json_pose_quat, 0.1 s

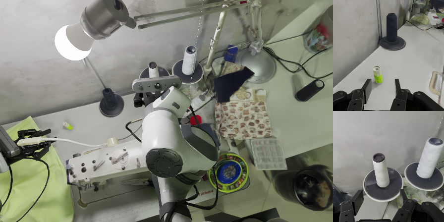R 553 -82 224, 79 -13 -60, -17 -99 0, 65. L 557 362 26, 42 -73 -53, -87 -50 0, 43. Camera 226 -30 831, 37 -9 -93, -25 -97 0
{"right": {"position": [0.553, -0.082, 0.224], "rotation": [0.037, 0.891, -0.075, 0.446], "gripper": 0.065}, "left": {"position": [0.557, 0.362, 0.026], "rotation": [0.243, 0.759, -0.436, 0.417], "gripper": 0.043}}

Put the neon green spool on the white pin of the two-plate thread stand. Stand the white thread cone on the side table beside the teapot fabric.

{"right": {"position": [0.561, -0.083, 0.219], "rotation": [0.036, 0.887, -0.073, 0.455], "gripper": 0.066}, "left": {"position": [0.565, 0.359, 0.023], "rotation": [0.244, 0.758, -0.437, 0.418], "gripper": 0.044}}
